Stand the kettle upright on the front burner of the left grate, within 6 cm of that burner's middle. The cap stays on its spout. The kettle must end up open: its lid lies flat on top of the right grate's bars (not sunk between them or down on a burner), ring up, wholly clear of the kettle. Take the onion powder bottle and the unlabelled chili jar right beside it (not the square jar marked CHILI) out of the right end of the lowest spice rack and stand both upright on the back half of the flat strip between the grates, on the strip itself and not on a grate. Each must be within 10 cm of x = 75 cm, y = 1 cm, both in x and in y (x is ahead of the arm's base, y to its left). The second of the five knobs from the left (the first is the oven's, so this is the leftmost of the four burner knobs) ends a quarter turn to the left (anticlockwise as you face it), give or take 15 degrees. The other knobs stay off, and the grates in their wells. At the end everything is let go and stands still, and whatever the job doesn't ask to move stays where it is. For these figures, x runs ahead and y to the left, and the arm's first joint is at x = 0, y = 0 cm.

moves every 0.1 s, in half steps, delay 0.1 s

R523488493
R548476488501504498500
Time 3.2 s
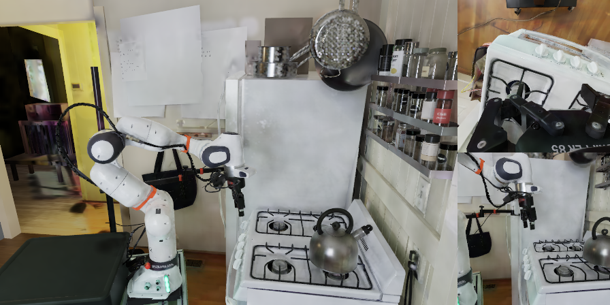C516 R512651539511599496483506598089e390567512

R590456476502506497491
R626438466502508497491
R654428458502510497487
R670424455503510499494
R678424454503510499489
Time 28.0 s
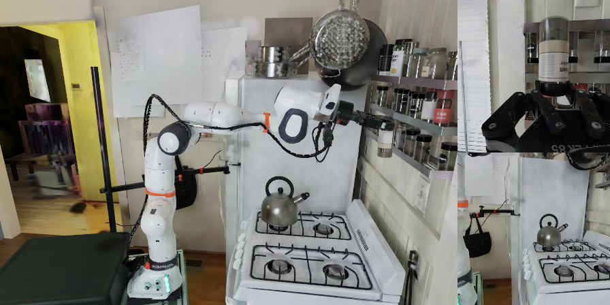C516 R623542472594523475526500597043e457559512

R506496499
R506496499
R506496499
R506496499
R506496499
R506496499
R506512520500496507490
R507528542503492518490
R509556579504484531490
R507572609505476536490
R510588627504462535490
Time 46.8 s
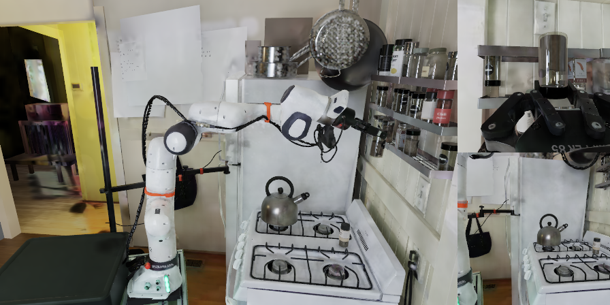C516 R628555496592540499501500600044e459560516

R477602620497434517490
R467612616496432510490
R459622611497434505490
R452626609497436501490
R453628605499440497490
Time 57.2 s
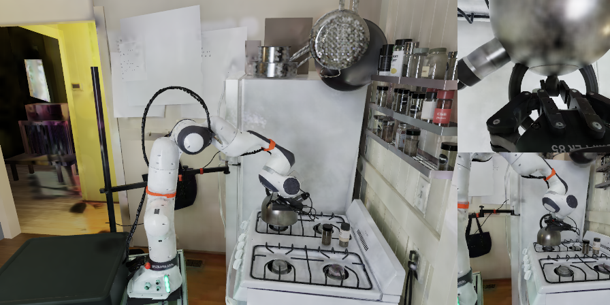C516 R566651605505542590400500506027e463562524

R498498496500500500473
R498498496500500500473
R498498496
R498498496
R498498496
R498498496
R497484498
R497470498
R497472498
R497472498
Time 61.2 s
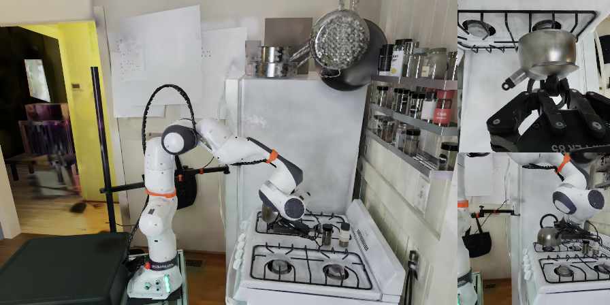C516 R565653556513543589401499515027e457559514

R513568352501516498490
R514574353501516498490
R516590387499510497490
R517604421499506497490
R519602462
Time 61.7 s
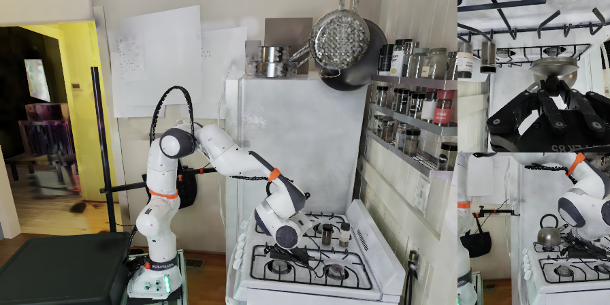C516 R564665529524543587404499527027e461561508

R523596486
R528574496
R533556497
R535536496
R535520496
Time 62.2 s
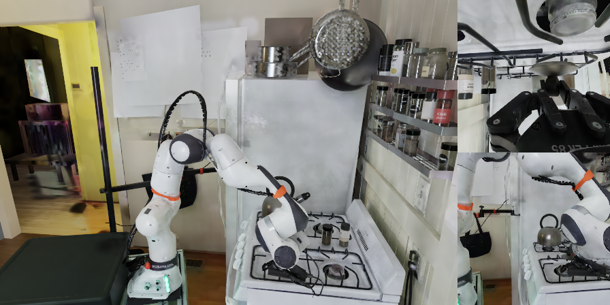C516 R562678527522543588403498525027e470566505

R534512498
R533510497
R532510499
R530512498
R524512499
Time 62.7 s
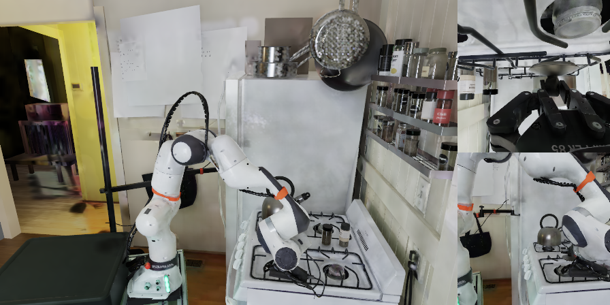C516 R564679526523542588403499526027e471566505

R517514499
R510510499
R505506496
R502502497
R500498496
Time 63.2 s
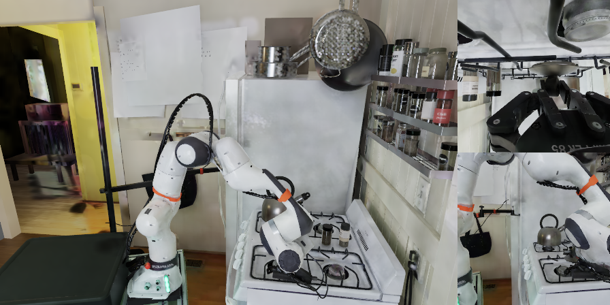C516 R566681527523542588403500526027e474568505

R498496496
R497496498
R496496500
R496496502
R496496502
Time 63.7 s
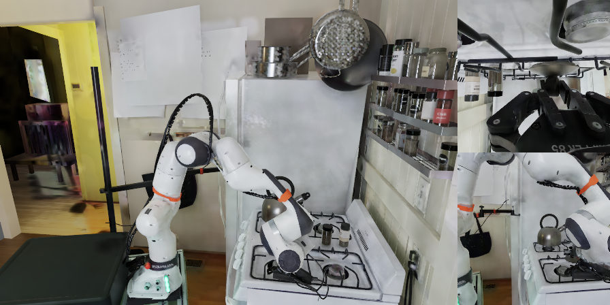C516 R567681526524543587403500526027e474568505

R496496502
R496496502
R497496501
R496496500
R496498500
R496498500
R494500501
R494500501
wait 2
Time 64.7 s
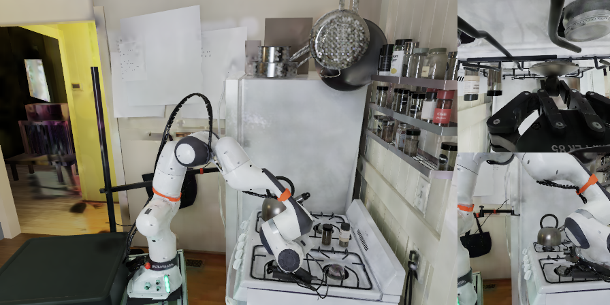C516 R566680526524543587403500526027e473568505

hold
hold
hold
R501500498500500500517
R501500498500500500517
R500500500500500500517
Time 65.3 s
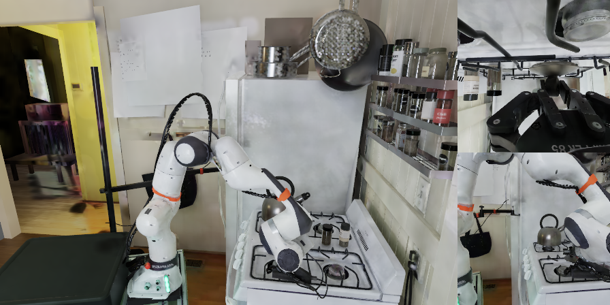C516 R566680526524543587404500526030e473568505

R500500500500500500511
R500502500
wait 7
R497480482
R492460467
R481430448494492506500
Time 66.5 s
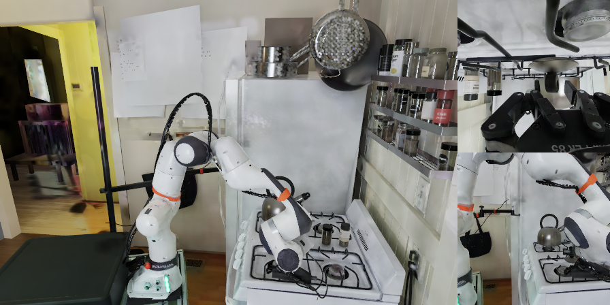C516 R566680526524543587404501527044e472567505

R467406437485484512500
R457412459469468523500
R454428487456458532500
R451454521440444543500
R450474542429434552500
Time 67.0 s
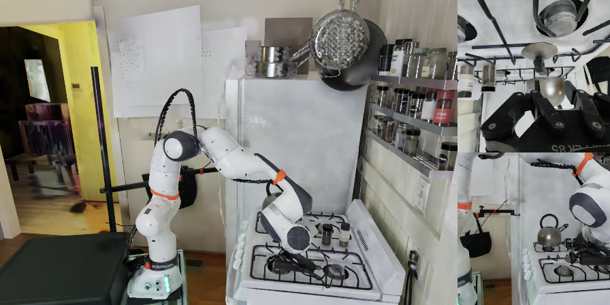C516 R560669517508559580401494514044e465563506

R449486551419430553500
R451492547413428552500
R453496541406428538500
R454500535402428524500
R459508531403428500500
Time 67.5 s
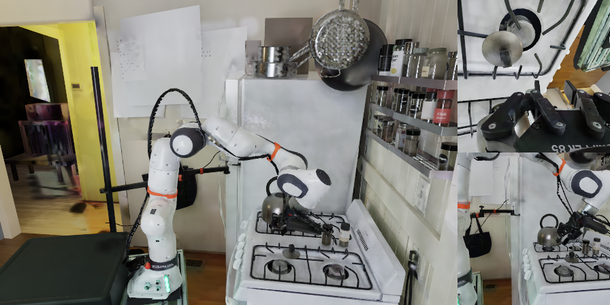C516 R548666527461587531408466480044e463562516

R458510530405428483500
R458510530410428462500
R454510528416426450500
R447510528421424441500
R442510528426422437500
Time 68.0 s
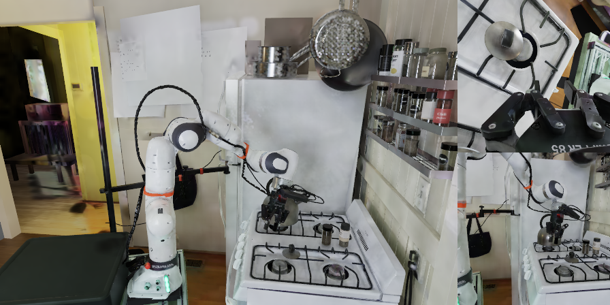C516 R543669536478588459417461461044e455559525

R430518536435420433500
R419526546442416431500
R401540560459414430500
R386548572474412432500
R379552580493416439500
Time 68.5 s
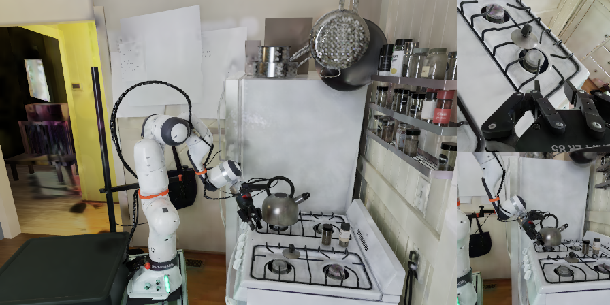C516 R529675548542561433432473432044e438556528

R380552585504420446500
R401554594510430454500
R421560604513436461500
R449572615512450470500
R470584623510460476500
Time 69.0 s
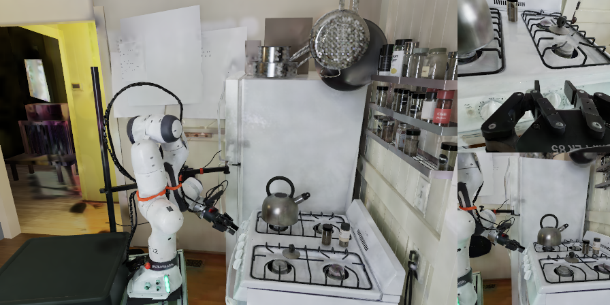C516 R508687564584542466467491406044e431557531

R491598627510472485500
R504608633508480491500
R514600617506490494500
R519590602505496496500
R518564568
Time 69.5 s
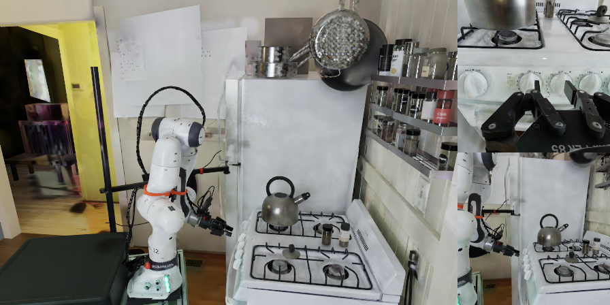C516 R505700583592536485485498401044e449564549

R517540544
R514518527501500494500
R511504521501500494500
R510498518503500492500
R511498516503500492500
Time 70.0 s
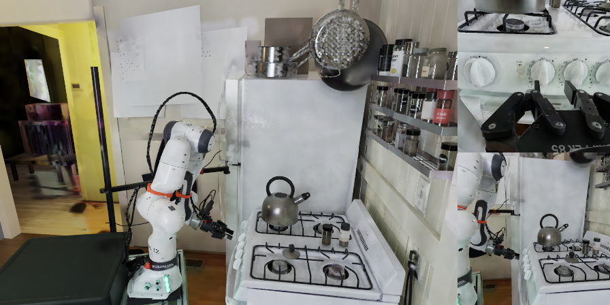C516 R506707588592537485485498401044e458570557

R509500515
R506504509
R504506505
R502504501
hold
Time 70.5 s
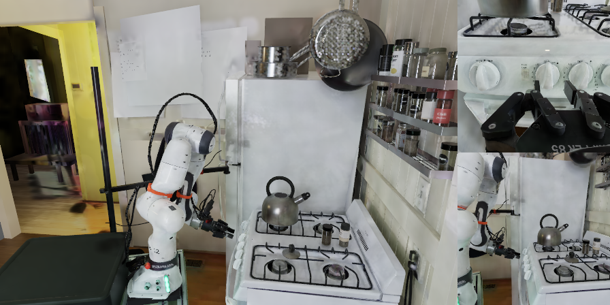C516 R507707590593534485484499401044e459572559

hold
hold
R500496500
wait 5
R517502496
R534508495
R543512492
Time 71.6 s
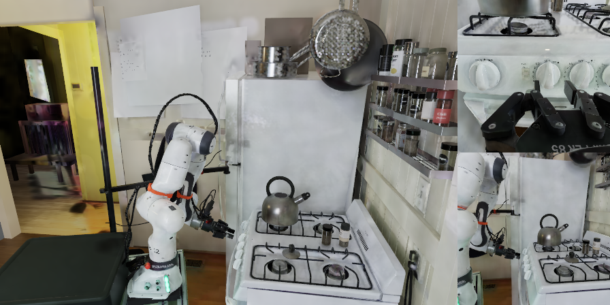C516 R508707591593534486485499401044e460572560

R546518491
R536522492
R528526494501502506500
R517526496500502507500
R507524497502502508500
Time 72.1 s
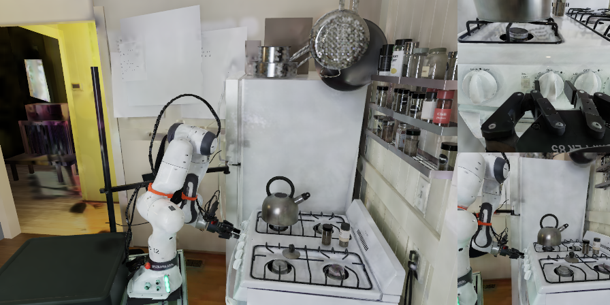C516 R515707589594531486486500401044e461573559

R503524499502502508500
R501522498502502508500
R501522498500502507460
R499522497500502507460
R501518498500502507460
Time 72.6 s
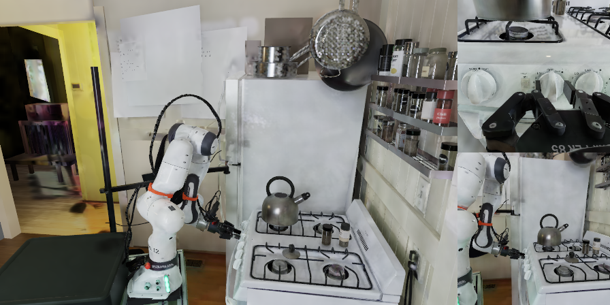C516 R515708589594532486486500401036e462573559

R501514498500502504469
R503508499501500503479
R502508504501500503482
R502508504501500503482
R503508502501500503482
R503508502
R503508502
R503508502
R502508504
R503508502490496505490
R503508502477492507490
R503508502453482511490
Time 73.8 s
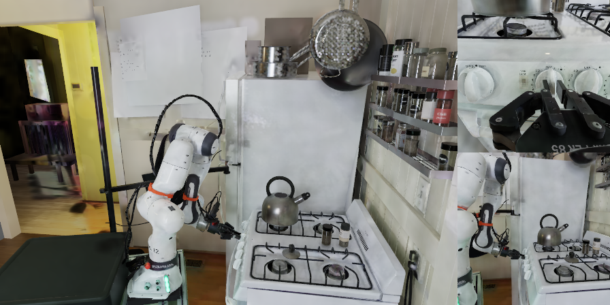C516 R515709589593533486485498401018e463574559

R503508502433476512490
R503508502414470517490
R503508502401464518490
R502508501394462518490
R502508501391462519490
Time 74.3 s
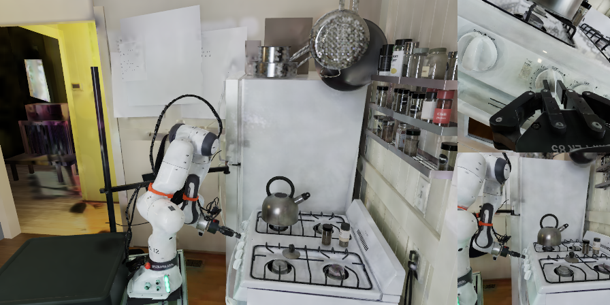C516 R515709589593533486503454411018e463574559

R502508501388462520490
R503508499388462520490
R503508499396464519490
R503506499401466518490
R503506499421474517490
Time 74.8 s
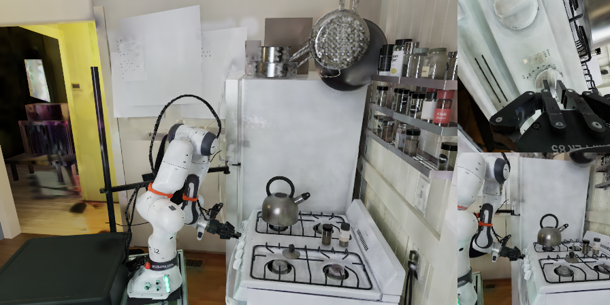C516 R515709589594533487525411462018e462574560

R503506499438480513490
R504506498460488511490
R504506498476494508490
R504506498487498506490
R504506498491500506490
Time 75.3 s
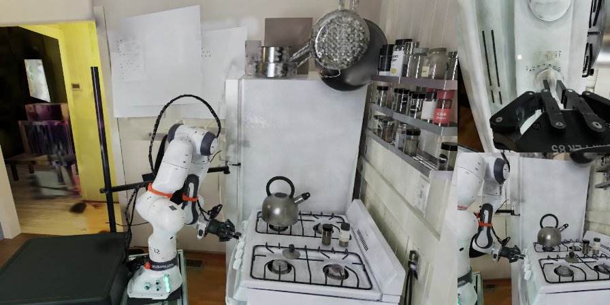C516 R515709589594532487532405492018e461574560

R504506498494500506524
R504506498494500506524
R504506498494500506524
R503498499493500503516
R498494503496498500507
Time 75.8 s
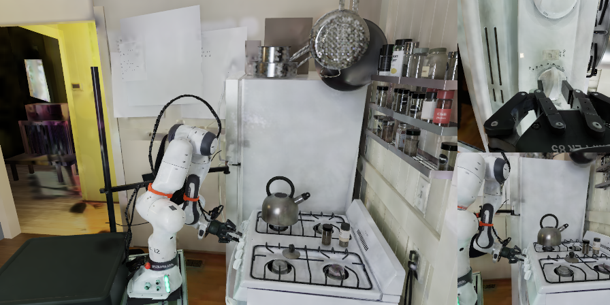C516 R516711589593535486534406493039e462574560

R495492504
R494492501
R496492500
R497492498
R499492494
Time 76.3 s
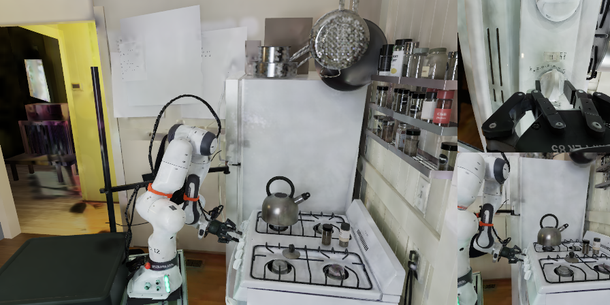C516 R516711590593535486535406495042e461574560

R500492496
R501492494
R485488498
R468482499
R446476504
R430468510
R433468510
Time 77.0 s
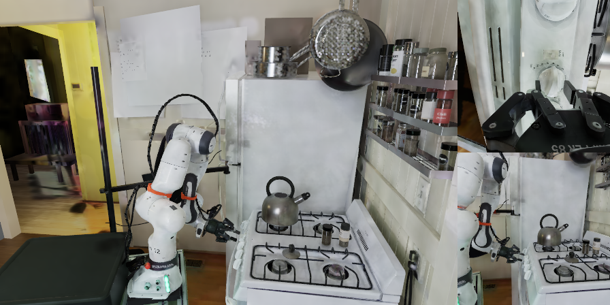C516 R512709590592535485535406495042e459573561

R441468508
R464476501
R482482498
R496488495
R500492496
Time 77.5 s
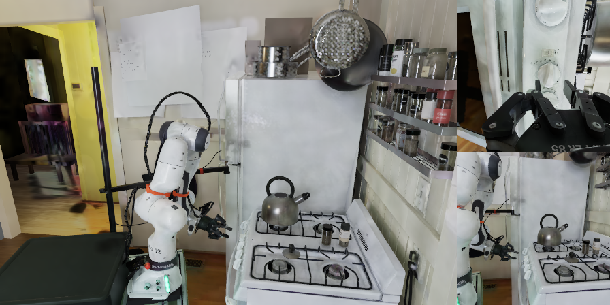C516 R503706592593535486535406495042e453570560

R500494496
R499494497
R499496497
hold
hold
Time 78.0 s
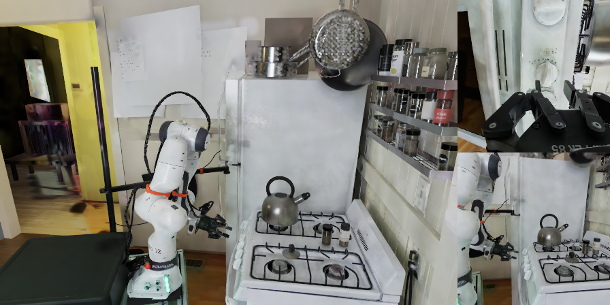C516 R503705591593534486534406495042e453570560

hold
hold
hold
hold
hold
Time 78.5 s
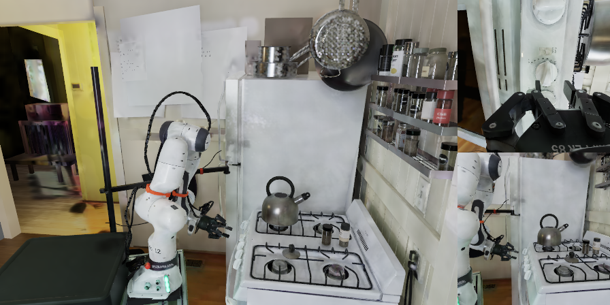C516 R503705591593534486534406495042e453570559

hold
hold
hold
hold
hold
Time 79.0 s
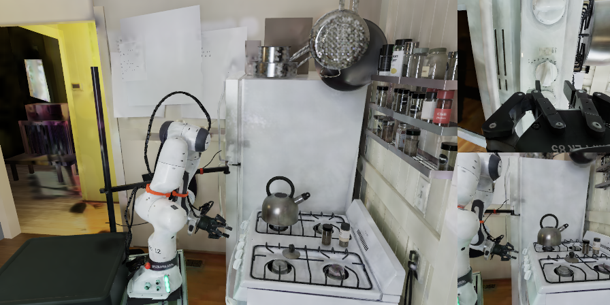C516 R503705591593534486534406495042e453570559

hold
hold
hold
hold
hold
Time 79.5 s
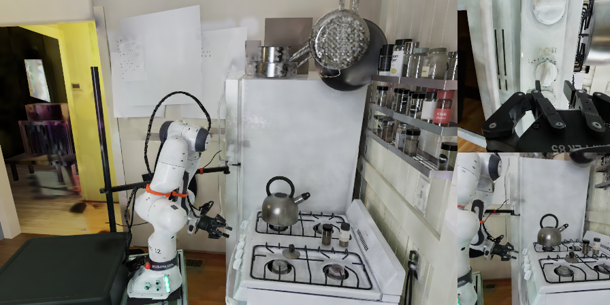C516 R503705591593534486534406495042e453570559

done
